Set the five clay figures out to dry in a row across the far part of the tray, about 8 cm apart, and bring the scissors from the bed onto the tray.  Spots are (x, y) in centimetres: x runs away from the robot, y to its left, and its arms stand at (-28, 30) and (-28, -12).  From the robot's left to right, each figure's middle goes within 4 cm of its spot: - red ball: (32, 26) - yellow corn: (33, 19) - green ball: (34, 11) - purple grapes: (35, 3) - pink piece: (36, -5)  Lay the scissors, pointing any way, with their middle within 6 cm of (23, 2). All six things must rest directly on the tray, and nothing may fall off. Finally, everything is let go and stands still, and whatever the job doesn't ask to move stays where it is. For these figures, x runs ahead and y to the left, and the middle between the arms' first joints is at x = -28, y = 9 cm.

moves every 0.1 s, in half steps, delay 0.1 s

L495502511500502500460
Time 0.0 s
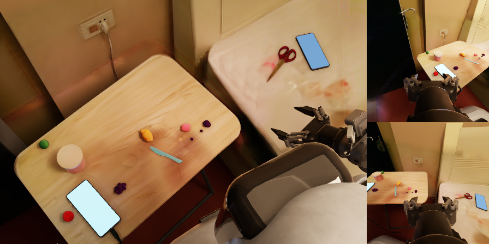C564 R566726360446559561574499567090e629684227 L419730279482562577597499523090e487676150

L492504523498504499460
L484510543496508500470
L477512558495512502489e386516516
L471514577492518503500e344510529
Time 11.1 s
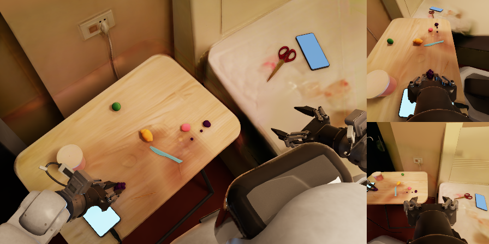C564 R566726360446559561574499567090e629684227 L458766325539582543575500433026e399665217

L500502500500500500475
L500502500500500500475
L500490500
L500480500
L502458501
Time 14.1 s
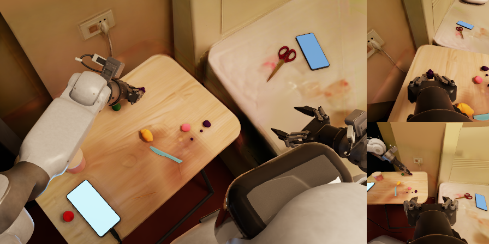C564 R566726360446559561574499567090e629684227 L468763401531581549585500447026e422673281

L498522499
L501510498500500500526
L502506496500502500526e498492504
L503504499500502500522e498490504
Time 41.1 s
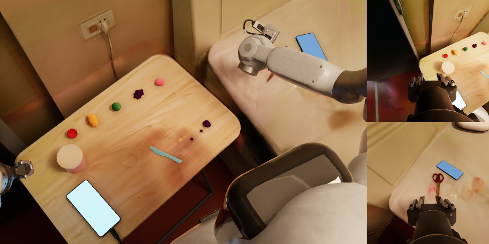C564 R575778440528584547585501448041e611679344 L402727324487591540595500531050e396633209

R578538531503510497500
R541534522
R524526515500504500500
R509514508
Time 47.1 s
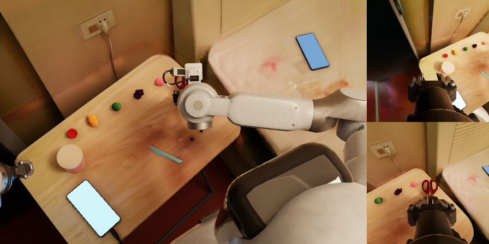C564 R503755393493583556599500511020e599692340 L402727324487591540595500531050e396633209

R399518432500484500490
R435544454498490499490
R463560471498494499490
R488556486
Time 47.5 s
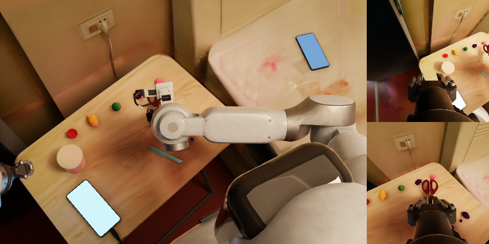C564 R485759382487582555598501520020e586697339 L402727324487591540595500531050e396633209

R494542489e494518484
R498524495
R499518493
R495508496500498500522
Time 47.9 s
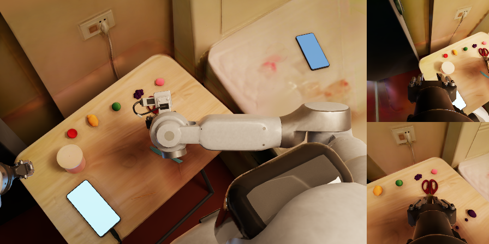C564 R485766381488583555598500521020e585700337 L402727324487591540595500531050e396633209

R495504496500498500522
R494502493499498502518
R496502494499500502505
R498502495
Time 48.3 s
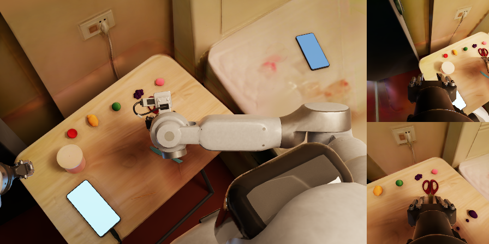C564 R484767381487582555598501521040e585700337 L402727324487591540595500531050e396633209

R499502497
R497502497
hold
hold
hold
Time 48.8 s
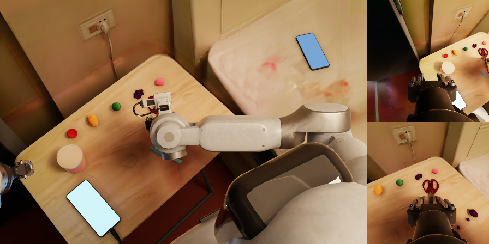C564 R484767381487583555598501521040e585700337 L402727324487591540595500531050e396633209

hold
R500484500
R500468500
R501436494
R506416485
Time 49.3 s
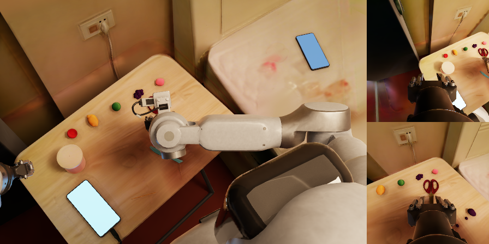C564 R484763380488583555598500521040e585699338 L402727324487591540595500531050e396633209

R504418465
R509428449
R510450452
R509460473e487394580
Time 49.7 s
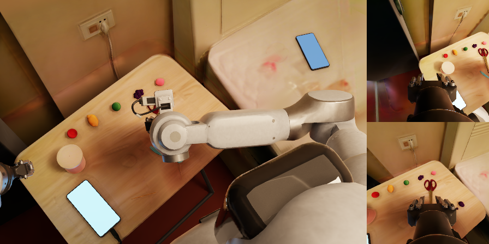C564 R486749371487583554598502520040e585693343 L402727324487591540595500531050e396633209

R506482487e490438544
R501490503
hold
hold
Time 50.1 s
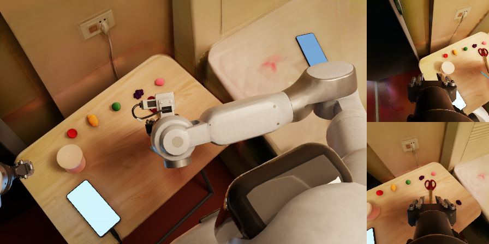C564 R487746368487583555598501521040e584682352 L402727324487591540595500531050e396633209

hold
hold
hold
hold
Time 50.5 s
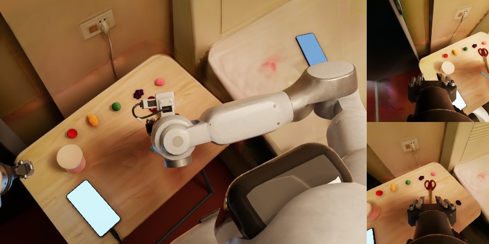C564 R487746369487583555598501521040e584682352 L402727324487591540595500531050e396633209

hold
hold
hold
hold
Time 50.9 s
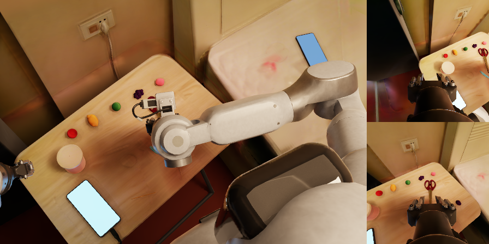C564 R487746369487583555598501521040e584682352 L402727324487591540595500531050e396633209

hold
hold
hold
hold
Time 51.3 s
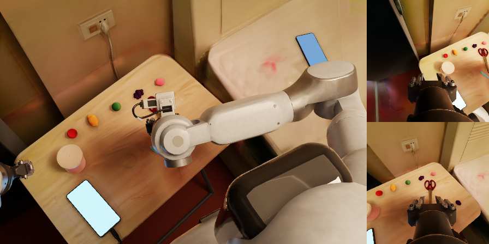C564 R487746369487583555598501521040e584682352 L402727324487591540595500531050e396633209

done
